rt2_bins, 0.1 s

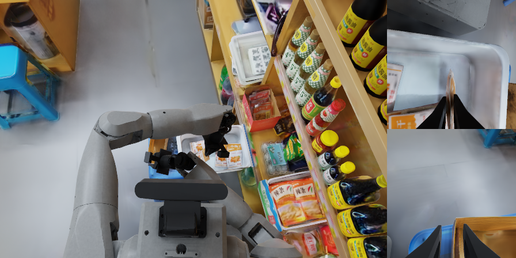R 411 179 92, 18 76 -62, 98 -12 14, 22. L 445 -70 122, -45 34 -83, -19 87 46, 8. Camera 27 -33 1287, 42 2 -91, 1 -100 -2

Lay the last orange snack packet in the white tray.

0 128 128 128 128 128 128 187 128 128 127 128 128 128 241
